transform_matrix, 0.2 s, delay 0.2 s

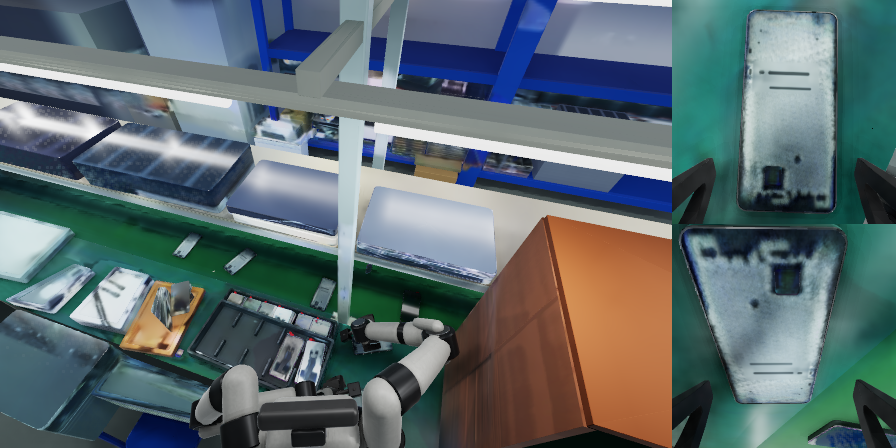R 358 -208 48, 4 -28 -96, 99 11 1, 89. L 136 -89 46, 5 -53 -85, -99 -12 2, 88. Camera -104 -43 1264, 67 -3 -74, -4 -100 0
right matrix: -0.098 0.994 0.044 0.358 0.953 0.107 -0.284 -0.208 -0.287 0.014 -0.958 0.048; gripper: 0.089
left matrix: 0.112 -0.992 0.051 0.136 -0.839 -0.121 -0.531 -0.089 0.533 0.017 -0.846 0.046; gripper: 0.088

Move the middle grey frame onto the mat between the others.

right matrix: -0.097 0.995 0.034 0.366 0.953 0.102 -0.287 -0.221 -0.288 0.004 -0.957 0.050; gripper: 0.090
left matrix: 0.175 -0.979 0.108 0.181 -0.813 -0.205 -0.544 -0.083 0.555 0.008 -0.832 0.071; gripper: 0.090
